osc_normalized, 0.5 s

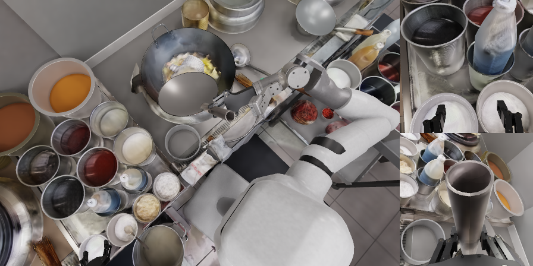R 316 -190 458, 52 77 -38, 77 -23 59, 30. L 365 432 230, 75 -32 -58, -39 -92 1, 72. Camera 195 34 1079, 17 -21 -96, -78 -63 0

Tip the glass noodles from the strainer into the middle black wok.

[-0.225, 0.128, -0.245, -0.060, -0.320, 0.266, 1.00, 0.000, 0.000, 0.000, 0.000, 0.000, 0.000, -1.00]
